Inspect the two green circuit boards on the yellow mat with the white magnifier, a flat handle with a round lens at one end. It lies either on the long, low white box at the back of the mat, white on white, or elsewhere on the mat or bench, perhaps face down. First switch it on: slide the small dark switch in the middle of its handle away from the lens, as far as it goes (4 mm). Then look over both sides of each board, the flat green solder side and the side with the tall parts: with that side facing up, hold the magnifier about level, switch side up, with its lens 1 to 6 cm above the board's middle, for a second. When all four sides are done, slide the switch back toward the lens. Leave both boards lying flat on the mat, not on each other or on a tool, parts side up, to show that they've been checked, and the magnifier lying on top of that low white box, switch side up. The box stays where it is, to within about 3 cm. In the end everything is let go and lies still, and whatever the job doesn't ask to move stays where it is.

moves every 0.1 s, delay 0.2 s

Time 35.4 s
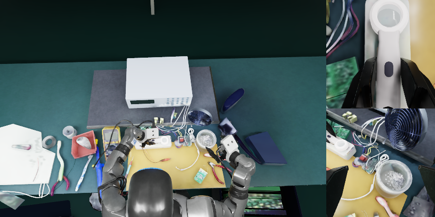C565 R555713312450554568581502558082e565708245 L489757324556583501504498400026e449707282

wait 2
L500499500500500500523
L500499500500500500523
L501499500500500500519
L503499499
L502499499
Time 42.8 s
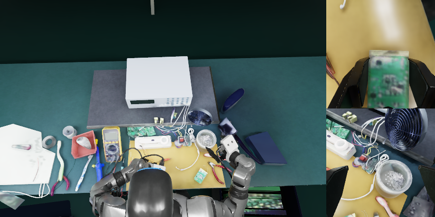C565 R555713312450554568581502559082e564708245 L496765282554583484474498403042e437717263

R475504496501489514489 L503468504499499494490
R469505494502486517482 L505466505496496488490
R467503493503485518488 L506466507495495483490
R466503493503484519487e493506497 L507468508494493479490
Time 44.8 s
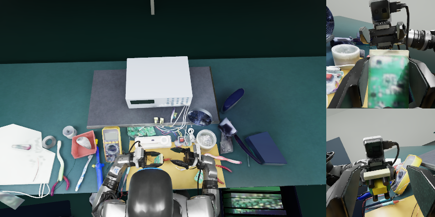C565 R507715299406468513501537593053e548720246 L500720294599486504501477403042e439723249

R496497497500498503500 L494478507495494480490
R496497498500499503500 L496482505496496484490
R497498498 L497485504497497487490
R498499498 L497487503498498489490
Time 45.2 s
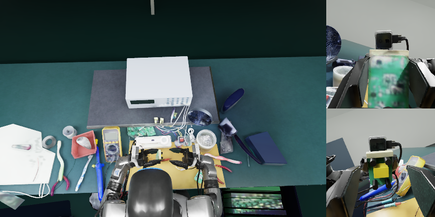C565 R507715298407466512499536593053e550719247 L499713297592464514502470405042e444725246

R498499499e509496501 L498489503498498490490
Re510495502 L498490502498498491490
L498491501498498491490
L498491501498498491490
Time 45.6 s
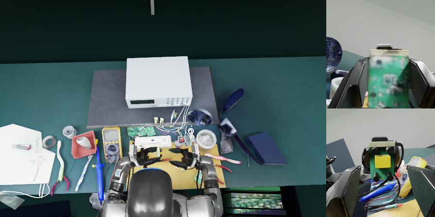C565 R506714298406467511498535594053e550719247 L498709298588455517502468405042e446726246

L499491501498498492490
L499493501499499494490
L500494500500500496490
Re506496502 L500495499500501497490
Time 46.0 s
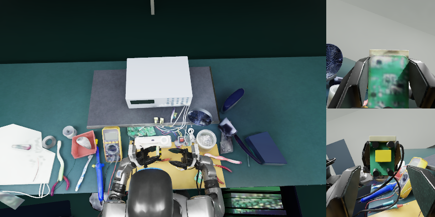C565 R506714298407466511498535594053e552718247 L497707299584449521503465406042e448727245

Re506497501 L501496498
L501497498
L501497498
L501497498
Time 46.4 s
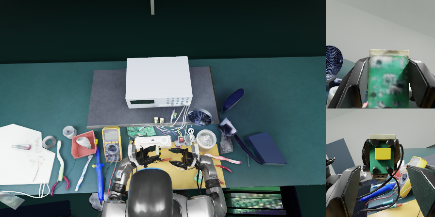C565 R506714298407466511498535594053e553718247 L497707299583449521502465406042e448727245

L501497498
L501498499
L501498499
hold
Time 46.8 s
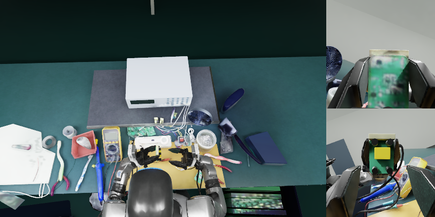C565 R506714298407466511498535594053e553718247 L497707299583448521501465407042e448727245

hold
hold
R494497500499499500488
R488495501499499500488
R483493500500499500493
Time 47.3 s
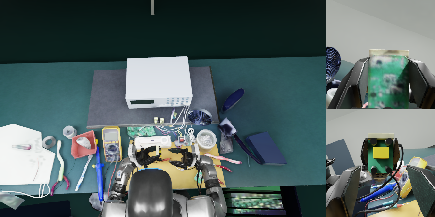C565 R506714298407466512499536593047e553718247 L497706299582447521501465406042e448727245

R483493500
R484494500
R487495500
R489497500
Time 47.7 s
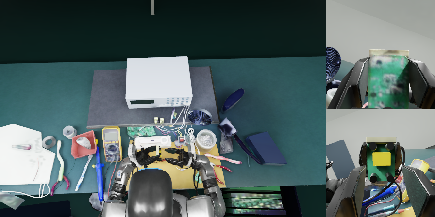C565 R501712299407466512498536593041e552718248 L497706299582447521501465406042e448727245

R493498499
R493498499
R492498499
R490497500
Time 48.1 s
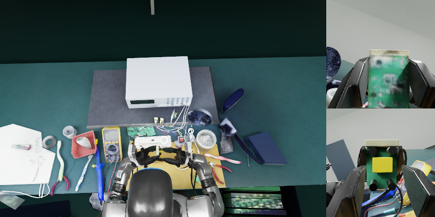C565 R498711299407466512498536593041e551719248 L497706299582447521501465406042e448727245

R491497500
R494498499500499500488
R497500498500499500488
R498500498500499500493
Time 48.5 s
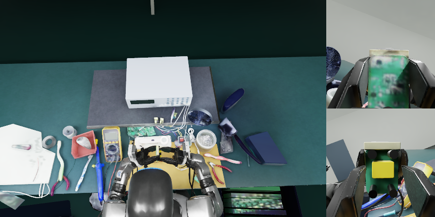C565 R496710299407466511498536593035e550719249 L497706299582447521501465406042e448727245

R498500499
R498500499
hold
R499500499500499500472
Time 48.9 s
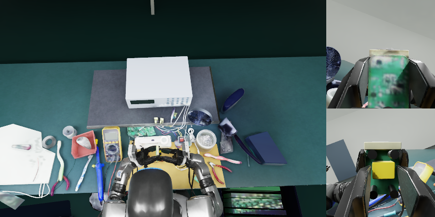C565 R495710299407466511498536593029e550719249 L497706299582447521501465406042e448727245

R500499499500499500472
R500500500500500500478
R500500500500500500478
R500500500500500500478
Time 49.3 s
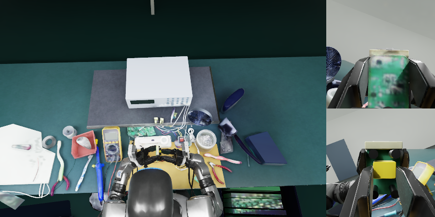C565 R495710299406466511498536593023e550719249 L497706299582447521501465406042e448727245

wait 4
L500500500500500500519
L500500500500500500519
L500501500500500500516
hold
hold
hold
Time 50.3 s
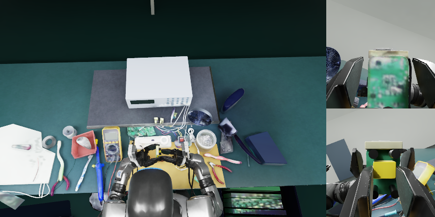C565 R495710299406466511498536593023e550719249 L497706299582447520501465406059e448727245

hold
R504501499 L496504499
R508503499 L492506498
R510509499500500495490 L482511498499499503500
R511513499499500490490 L475516498498497505500
R503517499499500484490 L471516500497495510500
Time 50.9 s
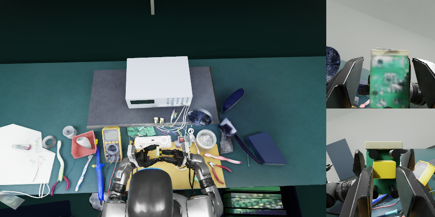C565 R497711298406467510497536593023e551718249 L495708298583448520501465406059e447726244

R496518498499499481490 L471515503495494513500
R491520498499499478490 L471512505494493516500
R490521497499499477490 L472511506494492517500
R490522497499499477490 L472510506494492519500
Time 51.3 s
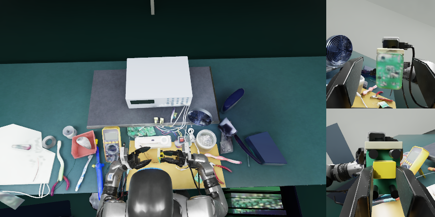C565 R497717298401488509504536593023e555716249 L486714298589463528512461409059e440723241

R490522496500499477490 L471510506494492519500
R491523496500499477490 L471510505494492519500
R492524495500499477490 L471510505494491518500
R494525495500500477490 L471509505494491519500
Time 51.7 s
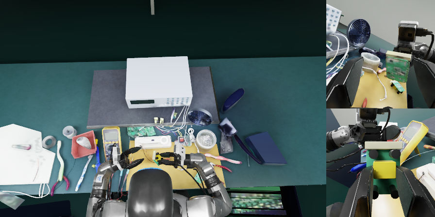C565 R493724296401515507512533594023e558714251 L476719300592487537529459414059e432718238

R495525495500500477490 L470508504494491519500
R496525494500500476490 L470507504494491519500
R497526494500500476490 L471507504495491518500e490487494
R499528492500500476490 L477505504496493514500e494491496
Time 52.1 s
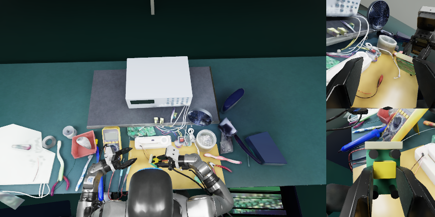C565 R490732294409541506519528594023e558713255 L467723301588512546546461421059e426713235

R500528492501500476490 L481504503497494511500
R501528492501499476490 L487502502498496507500
R502528492502499476490 L491500501500498504500
R504529491502499476490 L494500502
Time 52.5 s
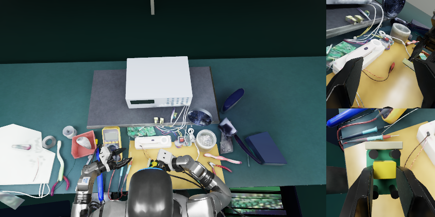C565 R488740291423564505524521595023e555713261 L462725301583524550555463425059e424710234

R505529491502499476490 L494500501
R507528491503499475490 L494500502
R509528491503499475490 L495500501
R510527493503499478490 L495500501
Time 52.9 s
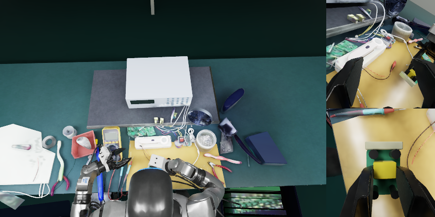C565 R487749288442582505525512596023e549715265 L461725301583525550555464425059e424710234

R510524496503500482490 L497500501
R508519498502500487490 L498499501
R506515500502500491490
R505513501502500494490
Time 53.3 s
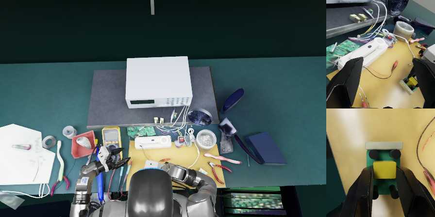C565 R489756284460592506524504597023e543716267 L460725302582525551557465425059e424710234

R503510502501500497490
R501508502
R501508502
R502508503
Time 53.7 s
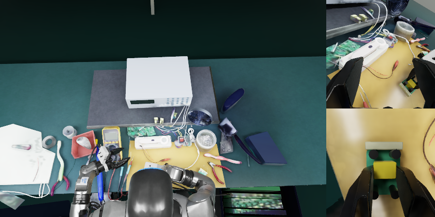C565 R490760284464593506524502597023e542717267 L460725302582526551557465425059e424709234

R502507502
R501505502
R501505502
R501503502
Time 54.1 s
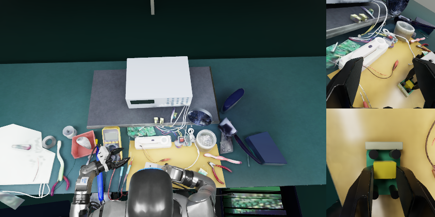C565 R490762284464593506524502597023e543717267 L460725302582526551557465425059e424709234

R501502502
R502502502
R502501502
R501501502
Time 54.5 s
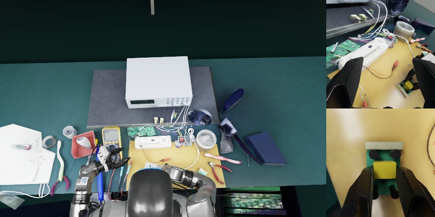C565 R490762284464593506524502597023e543717267 L460725302582526551557465425059e424709234

R502501502
R502501501
hold
hold
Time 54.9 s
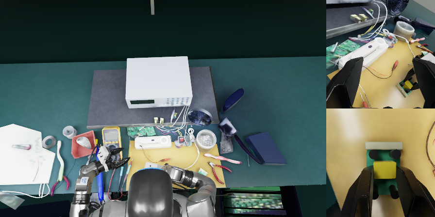C565 R490763285465593507524502597023e543717267 L460725302582526551557465425059e424709234

R500500500500500499526
R500500500500500499526
R500500500501500499521
hold
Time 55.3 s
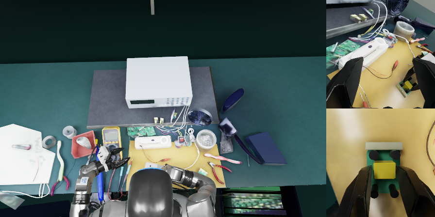C565 R490763284466594507524502597045e543717267 L460725302582526551557465425059e424709234

hold
hold
hold
R500495500
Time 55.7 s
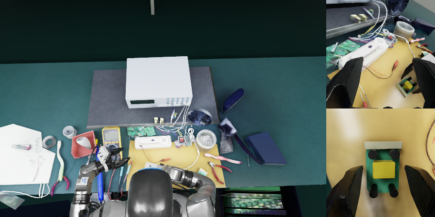C565 R490763285466594508524501597048e542717267 L460725302582526551557465425059e424709234

R501490500
R504480500
R506472500499500501500
R514475499499495501505
R520481496498490501505
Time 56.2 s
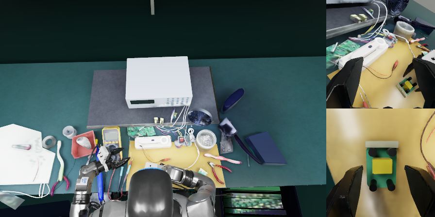C565 R491757286466594509524499597048e544715269 L460725302582526551557465425059e424709234

R527492495499485501510
R528497494500480502508e544452512
R529500492500478502512e540450506
R527500489499477502509
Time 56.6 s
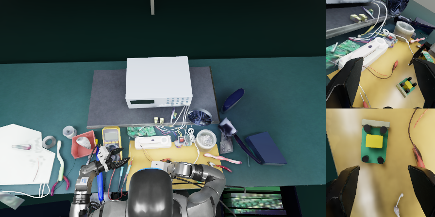C565 R503753286468594505509497600060e555704273 L460725302582526551557465425059e424709234

R527501489499477501505
R529500493500477499500
R529499494501478498500
R531499496502478497500
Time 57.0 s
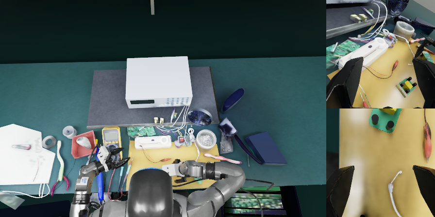C565 R514753283468595496482498598068e566689273 L460725302582526551557465425059e424709234

R531499495503478496500
R531499496503478495500
R531500496503479495500
R532500497503479494500
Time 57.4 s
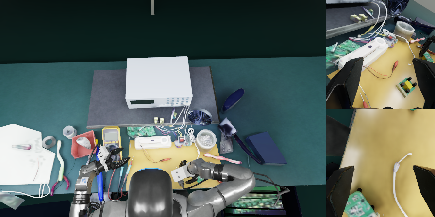C565 R525752281474596491457497590068e570681269 L460725302582526551557465425059e424709234

R532500496503480494500
R528500497503482494500
R523500498502487495500
R519500499502489496500
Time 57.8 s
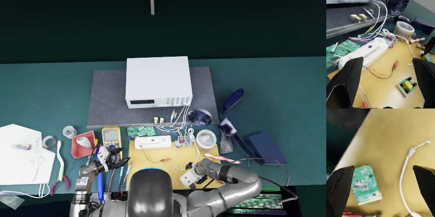C565 R535752279482598489437497577068e572677265 L460725302582526551557465425059e424709234

R518500499502491496500
R517500499502492496500
R515500500502494496500
R514500500501495497500
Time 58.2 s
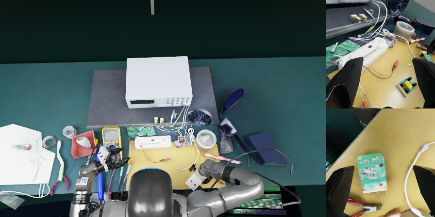C565 R539752278487599490427498568068e572675264 L460725302582526551557465425059e424709234

R511501501501498498500
R512501500501498497500
R512500500501497497500
R513500500501497497500
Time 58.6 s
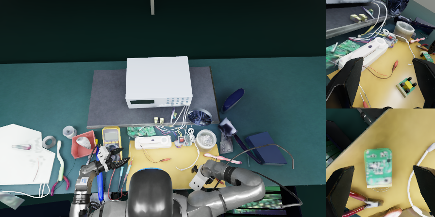C565 R542753278490599490423498564068e572674263 L460725302582526551557465425059e424709234

R510500500
R507500501
R506500501
R506500501
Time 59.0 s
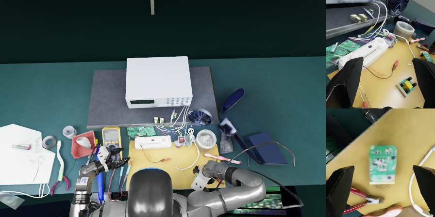C565 R544752278491599490421499561068e573673262 L460725302582526551557465425059e424709234

R506500501
R506500501
R504500500
R502500500
hold
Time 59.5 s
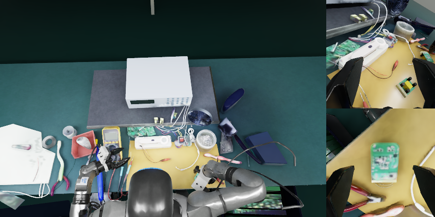C565 R545753278492599491421500561068e573673262 L460725302582526551557465425059e424709234

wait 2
R498504500
R496508499499499500500
R494515498
R494517497
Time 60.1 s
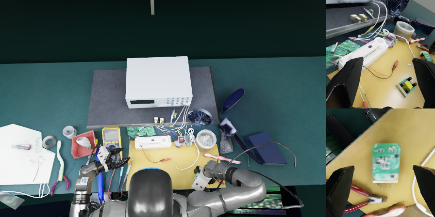C565 R544754277492599490421500561068e572674263 L460725302582526551557465425059e424709234

R496514497
R499512499
R499511499
R499510499
